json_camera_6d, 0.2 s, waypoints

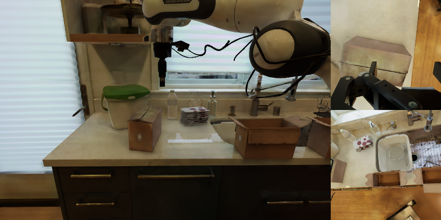R -13 -108 768, 0 95 32, 2 32 -95, 88. Camera 434, 0 -95 -30
{"arm": {"position": [-0.013, -0.108, 0.768], "rotation": [1.000, -0.002, 0.015, 0.015, 0.320, -0.947], "gripper": 0.088}}

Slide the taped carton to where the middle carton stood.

{"arm": {"position": [-0.046, -0.092, 0.781], "rotation": [0.997, -0.034, -0.063, -0.036, 0.516, -0.856], "gripper": 0.088}}
